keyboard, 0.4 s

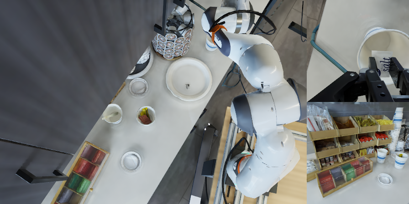R 306 1238 624, 1 100 -1, -98 2 21, 23. Camera 1389, 0 97 23, 100 0 0

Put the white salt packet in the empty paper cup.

> a1 x23
